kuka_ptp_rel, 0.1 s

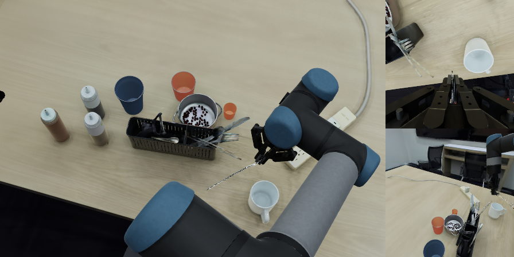R joints -193 -82 111 -97 -83 -5, 429 69 213, -34 20 -92, -19 -97 -14, 4. Camera -26 52 1360, 36 17 -92, 42 -91 0

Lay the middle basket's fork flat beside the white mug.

PTP_REL {A1 -0.14, A2 -0.01, A3 0.11, A4 -0.19, A5 0.04, A6 -0.90}
GRIP(0.0)
